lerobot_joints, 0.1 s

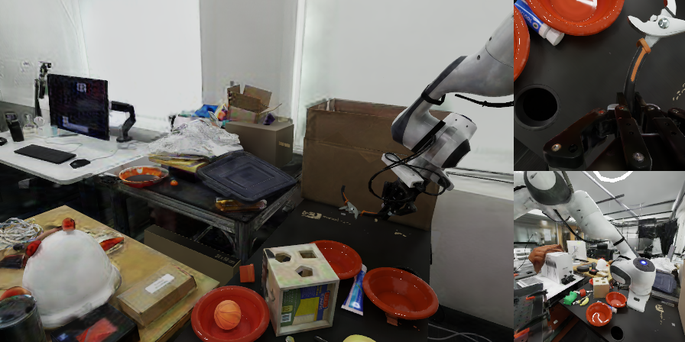R joints -14 54 -13 -95 67 147 34, 640 -266 141, 37 23 -90, 87 -44 24, 14. Camera 270 608 613, 69 -63 -37, -67 -75 3
{"j1.pos": -13.9, "j2.pos": 54.2, "j3.pos": -13.3, "j4.pos": -94.7, "j5.pos": 67.1, "j6.pos": 147.4, "j7.pos": 34.1, "grip.pos": 16}

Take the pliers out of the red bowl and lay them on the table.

{"j1.pos": -13.5, "j2.pos": 59.0, "j3.pos": -17.0, "j4.pos": -90.9, "j5.pos": 65.3, "j6.pos": 143.2, "j7.pos": 52.4, "grip.pos": 0}
